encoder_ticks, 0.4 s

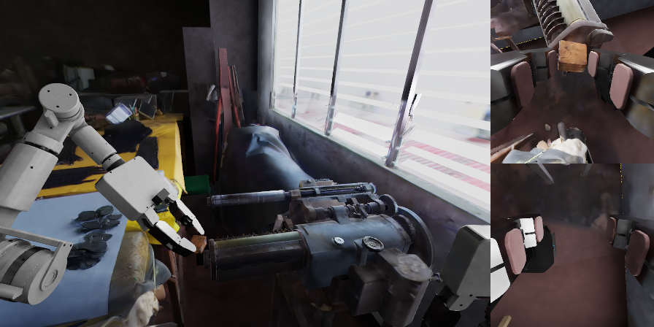R joints 2 33 27 -104 98 117 49, 362 -447 78, 0 0 -100, -5 -100 0, 101. L joints -159 -87 106 -67 -69 117 51, 566 145 164, -12 -66 -75, -99 17 0, 59. Torso joints 193. Base. Head 0 23. Camera 49 0 614, 92 0 -38, 0 -100 -1
2070,2421,2353,870,3168,3380,2611,101,234,1054,3249,1288,1262,3376,2629,59,193,0,0,2048,2048,2305

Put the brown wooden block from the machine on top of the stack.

2070,2421,2353,870,3168,3380,2611,101,234,1054,3249,1288,1262,3376,2629,55,193,0,0,2048,2048,2305
